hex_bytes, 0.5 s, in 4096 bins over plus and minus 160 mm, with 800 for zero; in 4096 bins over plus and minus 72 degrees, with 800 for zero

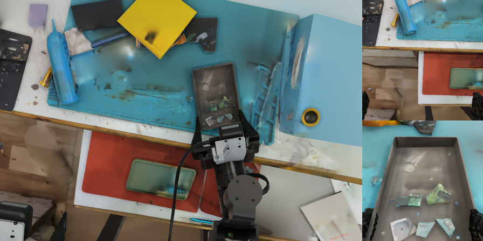R 61 790 -113, -15 52 84, 99 0 17, 84. L -228 544 -220, 8 87 48, 98 1 -17, 94. Camera 852, -2 99 -14, 100 2 0

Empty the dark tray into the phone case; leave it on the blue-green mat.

91780A77280981D7FC401800800800800800800000
